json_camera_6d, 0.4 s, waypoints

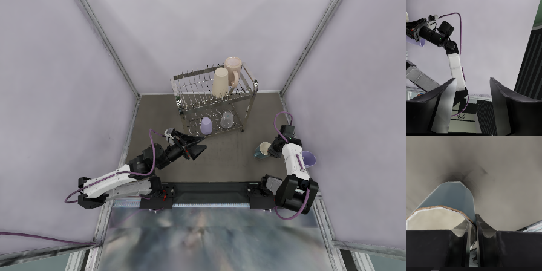R 395 106 934, 16 19 97, 76 60 -24, 7. L -5 27 641, 80 -53 28, -18 -66 -73, 53. Camera 965, -3 -49 -87
{"right": {"position": [0.395, 0.106, 0.934], "rotation": [0.625, -0.779, 0.048, 0.764, 0.598, -0.243], "gripper": 0.007}, "left": {"position": [-0.005, 0.027, 0.641], "rotation": [-0.567, -0.538, 0.624, -0.180, -0.658, -0.731], "gripper": 0.053}}

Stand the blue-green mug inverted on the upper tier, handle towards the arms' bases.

{"right": {"position": [0.363, 0.072, 0.890], "rotation": [0.656, -0.754, 0.021, 0.751, 0.650, -0.113], "gripper": 0.000}, "left": {"position": [-0.005, 0.027, 0.641], "rotation": [-0.567, -0.537, 0.624, -0.180, -0.658, -0.731], "gripper": 0.053}}
